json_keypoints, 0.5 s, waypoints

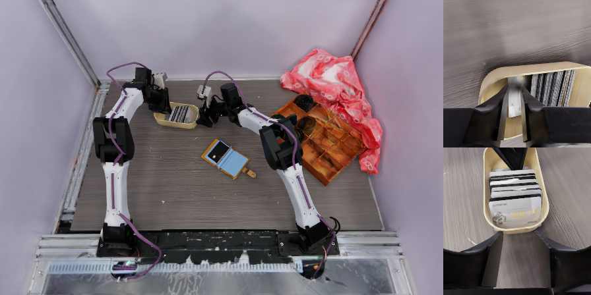R 511 72 43, 24 89 -40, 96 -27 -1, 50. L 557 216 26, 43 -35 -83, -19 -93 30, 19. Camera -158 -29 966, 49 1 -87, -1 -100 -2
{"right": {"points": [482.1, -33.8, 90.0, 477.6, 81.9, 43.0, 545.0, 63.0, 42.1]}, "left": {"points": [505.0, 258.6, 125.0, 553.4, 197.8, 31.5, 560.8, 234.2, 19.7]}}

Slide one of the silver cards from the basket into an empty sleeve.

{"left": {"points": [507.0, 270.7, 126.5, 554.8, 212.2, 32.5, 558.9, 233.3, 24.3]}}
